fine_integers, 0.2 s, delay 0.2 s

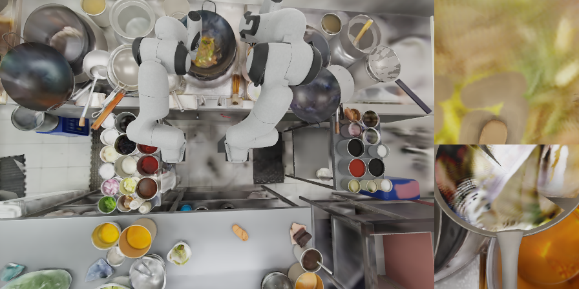R 612 -303 240, 5 0 -100, -2 -100 0, 11. L 688 87 63, 8 8 -99, -99 12 -7, 32. Camera -89 -3 1053, 7 -8 -99, 0 -100 8
61174,-30307,23950,31371,-312,744,1084,68834,8676,6343,-20112,22642,125,3160

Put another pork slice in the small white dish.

61182,-30290,23941,31372,-313,740,0,70130,8923,3736,-19928,22605,-248,3281
